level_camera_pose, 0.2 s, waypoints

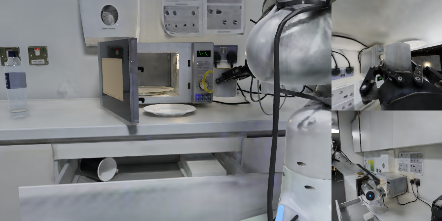R 197 101 1082, -68 43 59, -66 -2 -75, 82. Camera 214, 0 18 98, 100 1 0
R549525520432543559434498425082

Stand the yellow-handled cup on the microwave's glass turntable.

R549523522432542560433500425042
